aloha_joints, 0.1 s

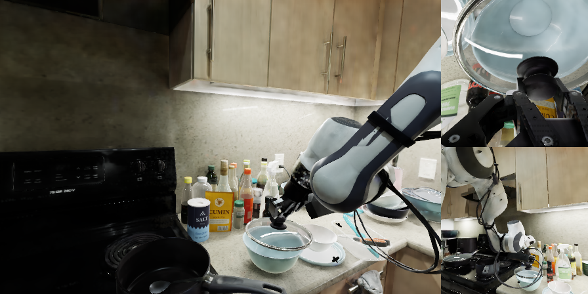R joints -3 11 5 -134 -6 178 7, 645 26 161, 53 1 -85, -3 100 0, 35. Camera 175 467 442, 89 -45 -11, -45 -89 3
[-0.056, 0.184, 0.082, -2.344, -0.105, 3.110, 0.115, 0.40]

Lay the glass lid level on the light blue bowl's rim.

[0.011, 0.235, 0.015, -2.320, -0.138, 3.165, 0.154, 0.00]
